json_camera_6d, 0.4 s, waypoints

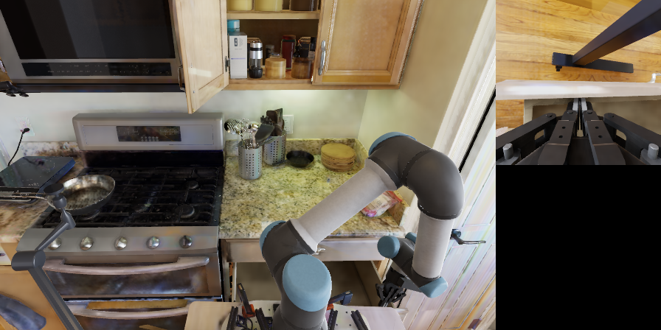R 522 540 1098, -34 92 20, -93 -30 -20, 1. Camera 820, 0 -86 -52
{"arm": {"position": [0.522, 0.540, 1.098], "rotation": [0.120, 0.255, -0.959, -0.934, -0.299, -0.196], "gripper": 0.001}}

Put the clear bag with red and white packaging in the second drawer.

{"arm": {"position": [0.516, 0.472, 1.087], "rotation": [0.108, 0.275, -0.955, -0.935, -0.297, -0.191], "gripper": 0.002}}
